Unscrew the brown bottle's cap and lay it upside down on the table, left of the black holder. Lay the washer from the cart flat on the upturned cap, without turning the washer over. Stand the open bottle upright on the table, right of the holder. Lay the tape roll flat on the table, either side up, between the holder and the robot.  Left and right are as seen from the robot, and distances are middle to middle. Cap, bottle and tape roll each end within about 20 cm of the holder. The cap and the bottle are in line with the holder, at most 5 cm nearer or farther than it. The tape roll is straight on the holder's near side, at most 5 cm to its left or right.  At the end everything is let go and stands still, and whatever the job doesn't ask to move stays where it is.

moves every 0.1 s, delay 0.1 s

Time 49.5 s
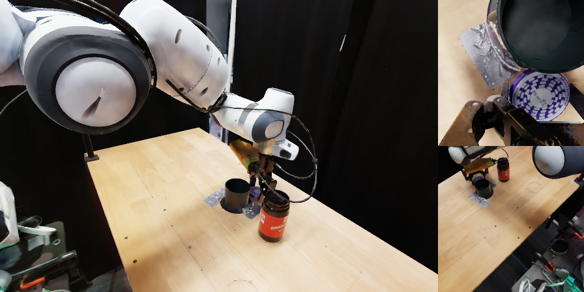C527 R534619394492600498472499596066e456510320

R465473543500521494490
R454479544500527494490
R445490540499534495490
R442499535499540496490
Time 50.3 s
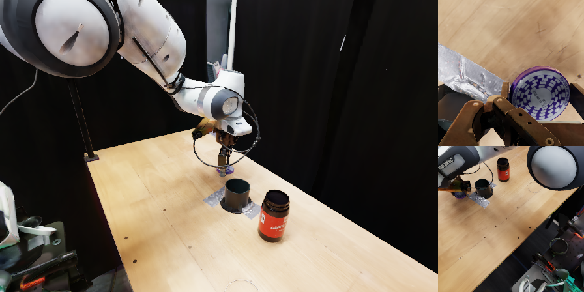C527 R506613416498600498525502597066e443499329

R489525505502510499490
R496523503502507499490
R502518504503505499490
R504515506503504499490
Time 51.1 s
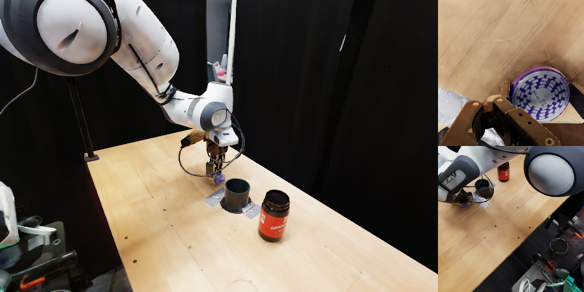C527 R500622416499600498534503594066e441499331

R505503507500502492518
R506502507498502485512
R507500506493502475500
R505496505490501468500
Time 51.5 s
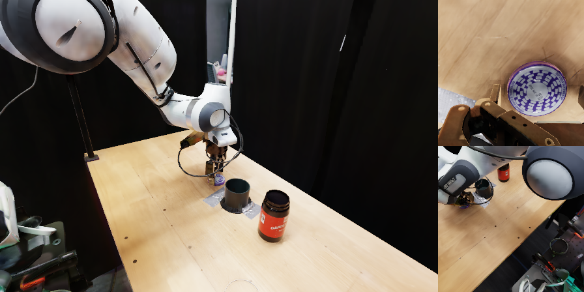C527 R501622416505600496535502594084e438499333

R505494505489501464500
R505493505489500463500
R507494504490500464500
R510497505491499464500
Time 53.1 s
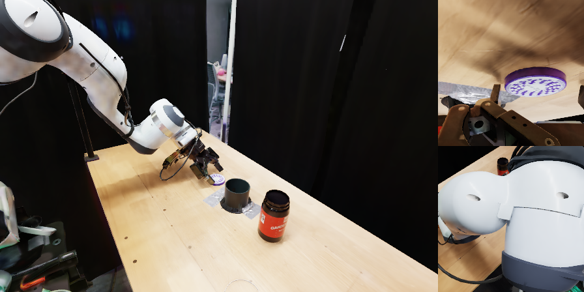C527 R504621416566571475536500593084e410506349

hold
hold
hold
R498500499
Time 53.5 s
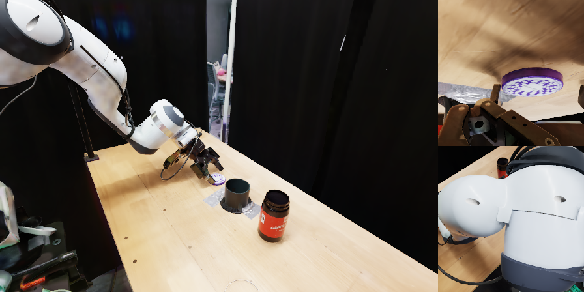C527 R505621417566571475536499593084e410507350

R498500499
R498500499
R498500499
R498500499
R498500499
R498500499
R498500499
R498500499
R498500499
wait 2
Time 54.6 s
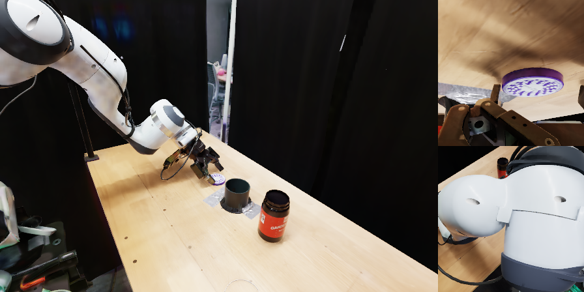C527 R505621417566571475536499593084e410507350

R499501496
R499502493
R499503491
R499503492
R499502495501499500460
R500502498501498500460
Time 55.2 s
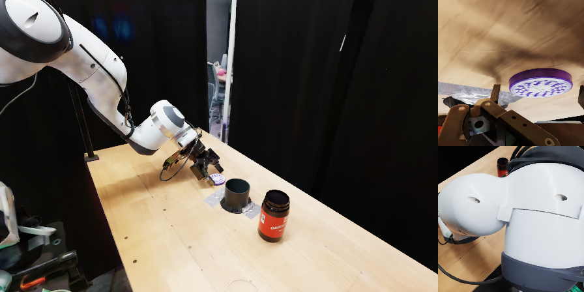C527 R504622414565571474537500593082e410507349

R500501500502498500460
R500501501502498499460
R500502500501498499460
R500501501501498499460
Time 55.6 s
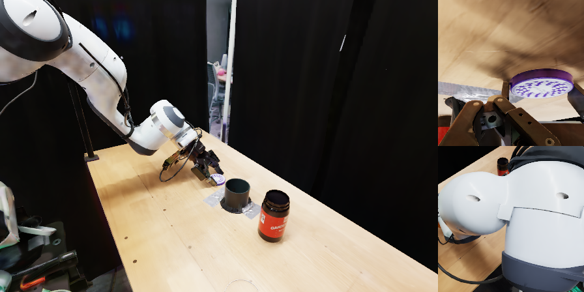C527 R504622414565572474537500593065e410506349

R501501501501498499460
hold
hold
hold
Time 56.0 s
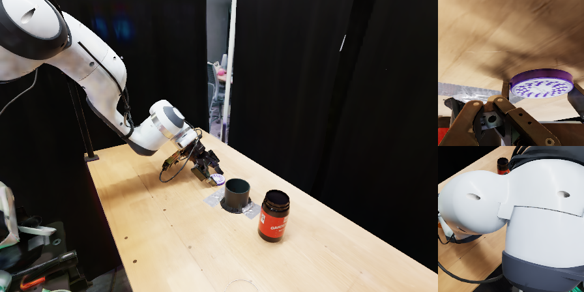C527 R504622414565572476536499593065e410505349

hold
hold
hold
hold
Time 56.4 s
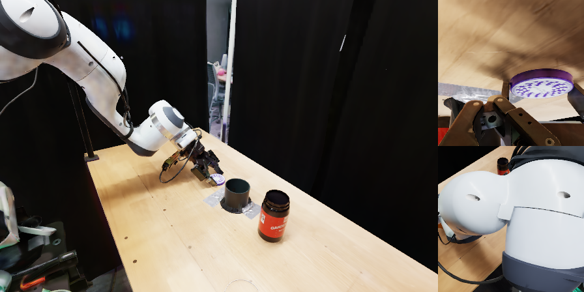C527 R504622414566571476535499594065e409505349

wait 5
R501491501496496501490
R501481501492492503490
R501467500484484506490
R500453500478478508490
R499448497469471511490
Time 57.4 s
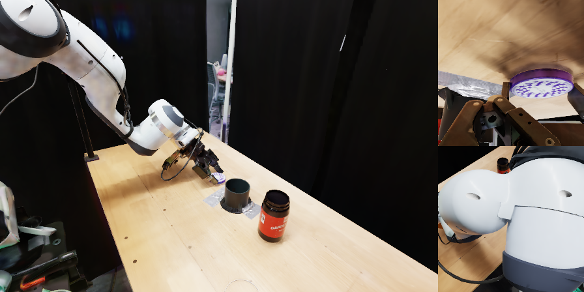C527 R505619415567570477526506596065e409504348

R497448492461466513490
R495456490455462515490
R494464489451459516490
R494470489449458516490
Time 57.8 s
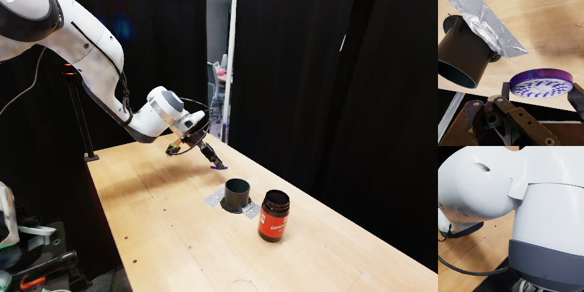C527 R506607416569568477490541590065e411497346

R495473490448457515490
R496475490448457515490
R497477490447458515490
R497481490446459516490
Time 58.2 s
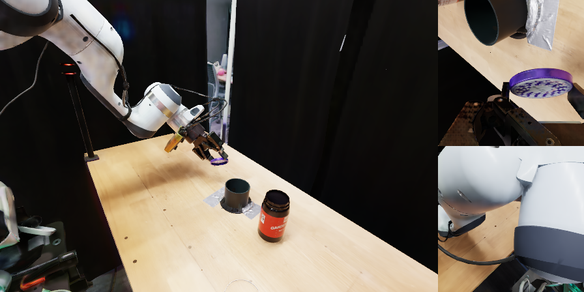C527 R506602415572565475450573546065e412494344

R498484490445461515490
R498488491444461515490
R499490493444462514490
R500493495444462513490
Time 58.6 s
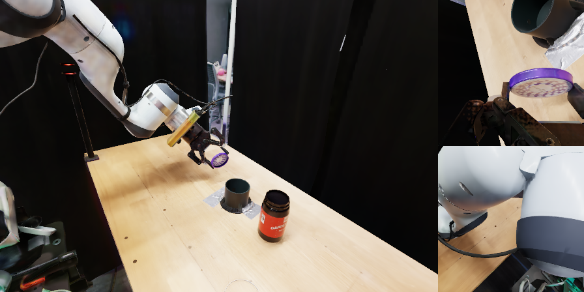C527 R505601413575561472434572480065e414494343

R502496496444463513490
R503505496447466512490
R503513496451470511490
R503520498459476508490
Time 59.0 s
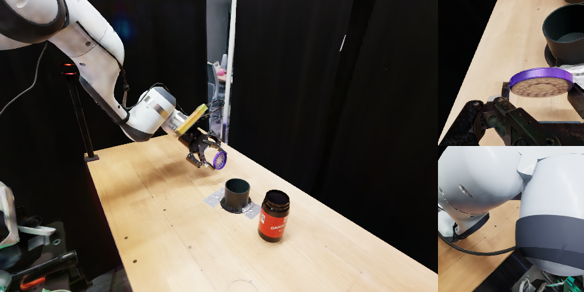C527 R505602412579555472447538425065e414495344

R504525499465481507490
R504523501475488504490
R505520502482493502490
R505515503489497501490
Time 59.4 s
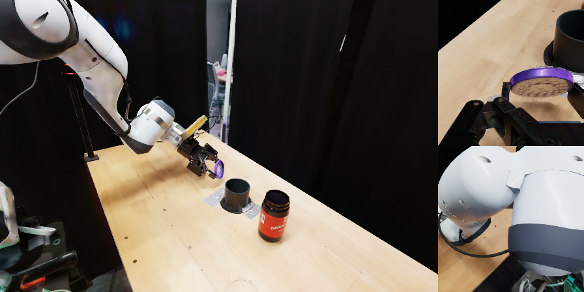C527 R505612411581552472463508408065e415501346

R505511504493499500490
R504508504495500499490
R503505505496501499490
R500506504497502500490
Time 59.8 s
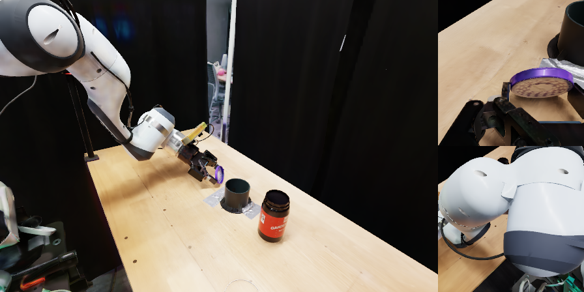C527 R505617412582550472466503406065e416506348

R498507503498502500490
R498507503
R498507502
R498507502
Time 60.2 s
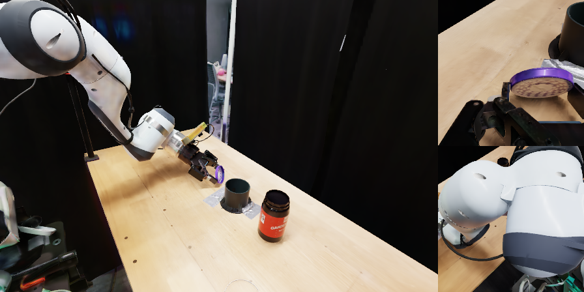C527 R506617412582549471466503406065e416507348

R498507502
R498507502
R498507502
R498507502
R498507502
R498503502498501501519
R498500502498501501519
R498498502498501501519
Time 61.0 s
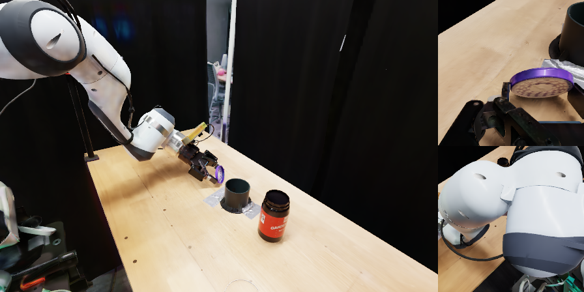C527 R505617412582549471466503406068e416507348

R499496502498501501512
R497484503499502502500
R494473505499502503500
R486461503500501506500
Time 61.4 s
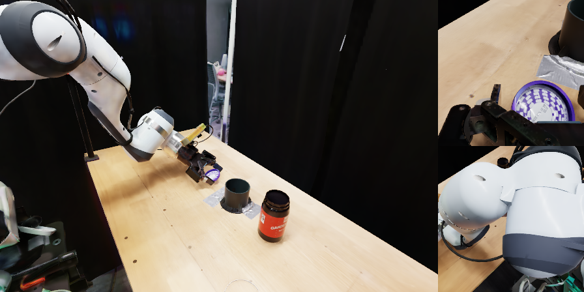C527 R505618412582549472466502406083e416507348

R478451500500501510500
R461451485501502517500
R446454471502502523500
R431463456503501529500
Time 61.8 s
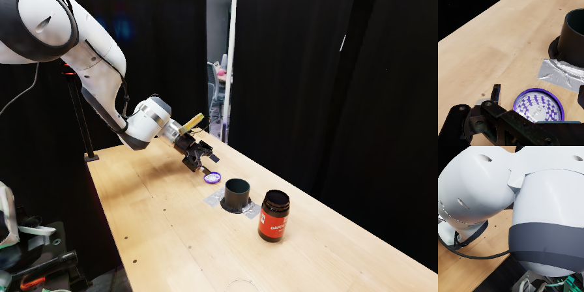C527 R499609415579556473467502406083e415498344

R421470445504500533500
R416476437505499534461
R414478433505498534461
R414481432505498533464
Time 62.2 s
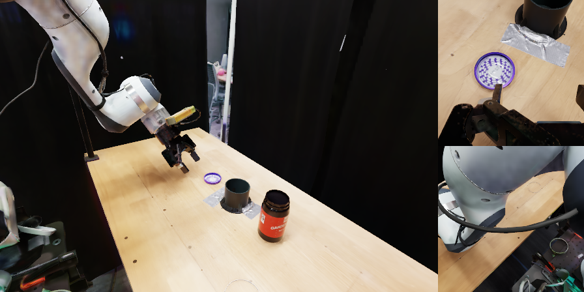C527 R479604405559578477467497406076e415478331

R414483433506498532472
R415485435506498531482
R417486436506497530491
R418487437506497529500
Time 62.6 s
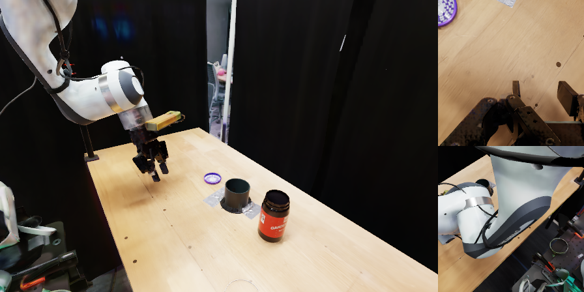C527 R455603388530594482469492405044e413464315

R420488439506497528500
R423490441506497526500
R425493443507497524500
R431498447506497520500
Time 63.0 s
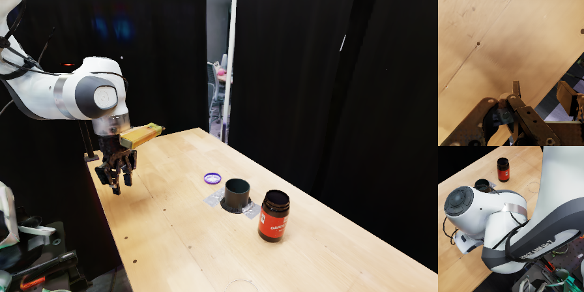C527 R430604372501599487473488405044e407456302

R436502451506497516500
R442506456505497513500
R446509460505497511500
R457507470504497508500
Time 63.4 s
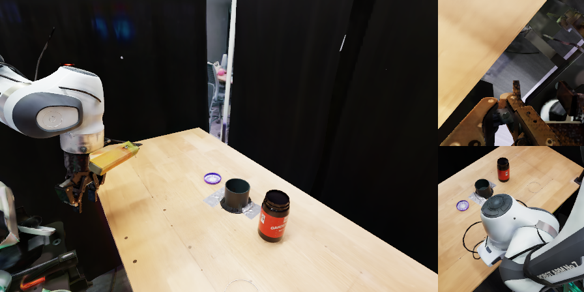C527 R411607358483598491475487404044e400452295

R467505478504497505500
R480499489503497503500
R489495496503498502500
R494493501503498501500
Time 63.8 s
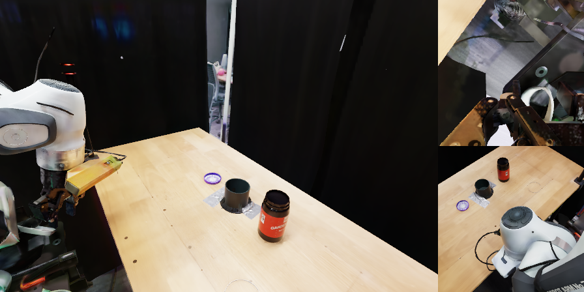C527 R402611350478597492477487404044e398452295

R496492503503498501500
R496492503503498501500
R496492503503498501500
R496493502
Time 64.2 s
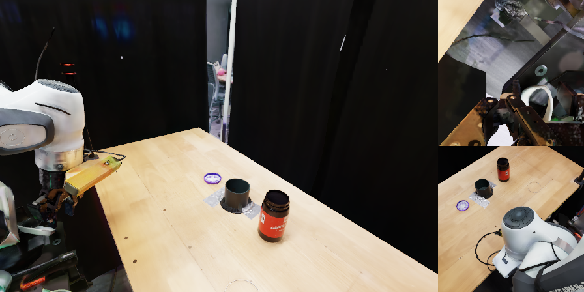C527 R402611351478597493477488403044e397452294

R497495501
R498497499
R499499499
hold
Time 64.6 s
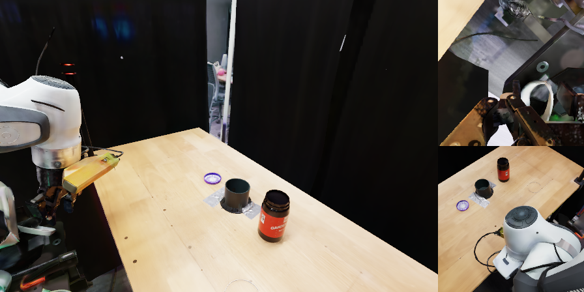C527 R401609351478597495478490403044e395451292

hold
hold
R502507495499500499489
R505513491500500497489
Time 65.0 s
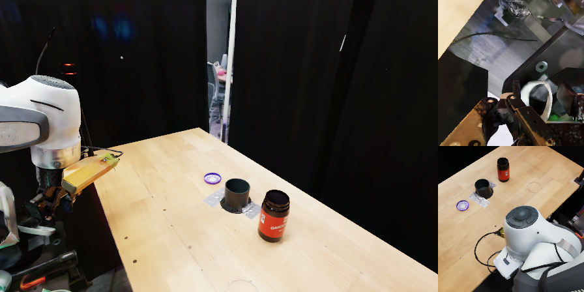C527 R401609351478597495479490403042e395451292

R507521487501500493492
R508528486502500490500
R503531488502500489500
R497530492502500489500
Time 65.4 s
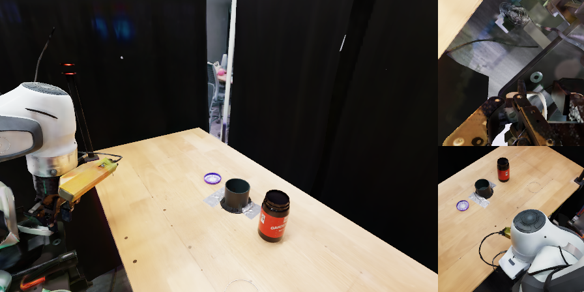C527 R403613347483598496478492403033e396452294

R492527497502500490500
R489524501502501491500
R490521502502501492500
R491519503502501493500
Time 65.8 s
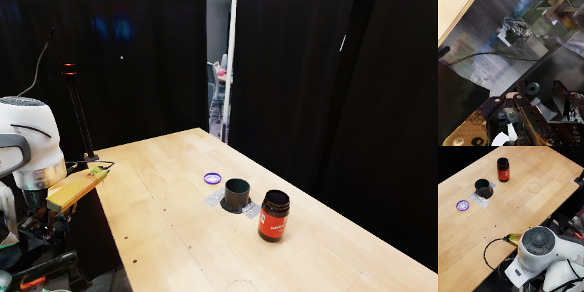C527 R401619344493600497478496402033e398454301

R493517503502501494500
R495515503502501494500
R498514503502501495500
R499513503502501496500
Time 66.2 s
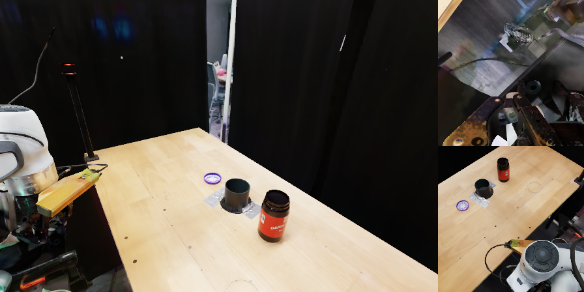C527 R398623344498600498478497402033e395456307

R501511503502501497500
R502510503
R503508503
R502506504
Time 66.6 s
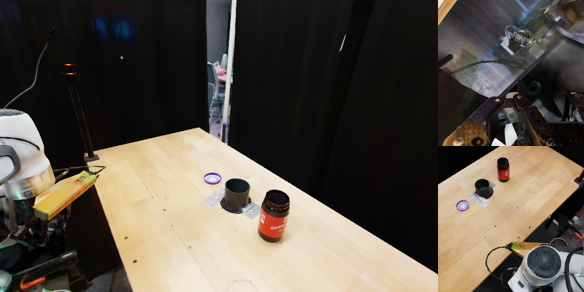C527 R398624344500600498478498402033e394458310

R502505505
R502505505
R501505505
R501505504
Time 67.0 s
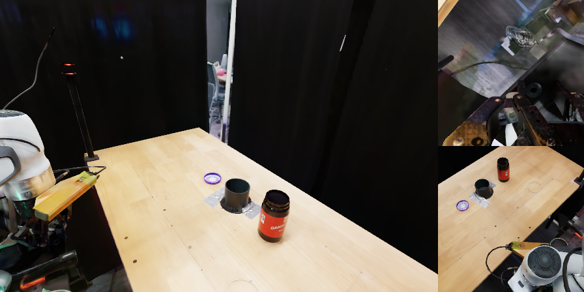C527 R398625344500600499478499402033e394458311

R500504503
R500503502
R500502502
R500499502
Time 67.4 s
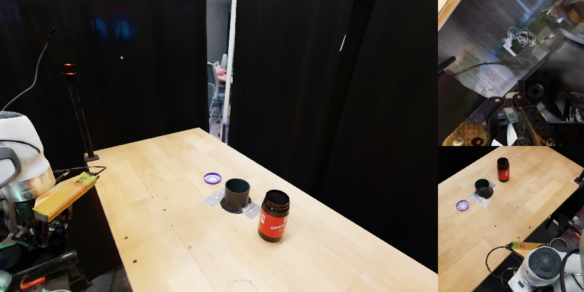C527 R398625344501600500477500403033e394459312

R500496502
R500496502
R500496502
R499496501500500501467
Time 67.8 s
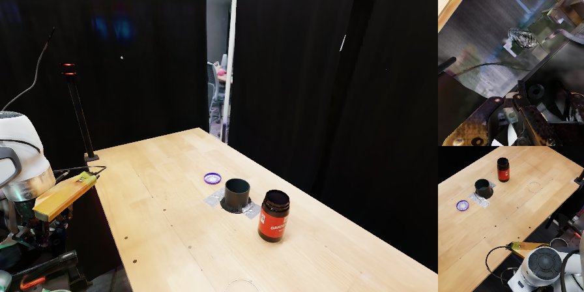C527 R399625345501600500477500403033e393459312

R499496501500500501467
R499497501500500501470
R500494500500501501479
R500495500500501501482
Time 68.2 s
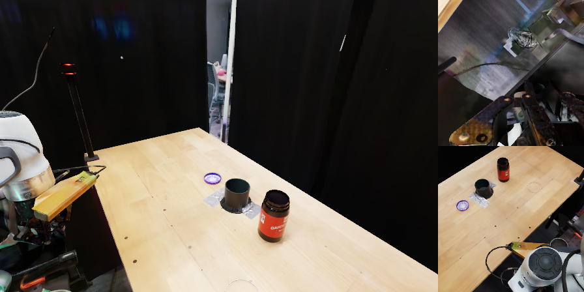C527 R398625345501600500477500403017e393458311

R500495500500500501482
R500495500500500501482
R500495500
R500495500
R500495500
R500495500
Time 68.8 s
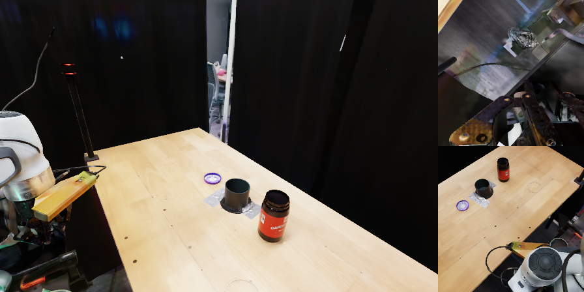C527 R399625345501600500477500403017e393458311

R499495500
R498496498
R497497497
R498499497
